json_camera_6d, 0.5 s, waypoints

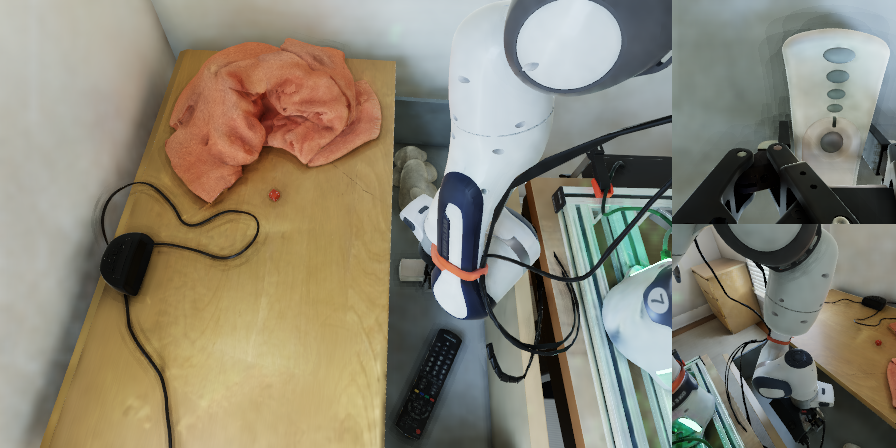R 198 103 936, 1 45 89, -9 89 -45, 54. Camera 671, 0 -46 -89
{"arm": {"position": [0.198, 0.103, 0.936], "rotation": [0.996, 0.073, -0.049, -0.087, 0.889, -0.450], "gripper": 0.054}}

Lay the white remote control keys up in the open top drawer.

{"arm": {"position": [0.195, 0.107, 0.939], "rotation": [0.996, 0.073, -0.042, -0.084, 0.886, -0.455], "gripper": 0.014}}
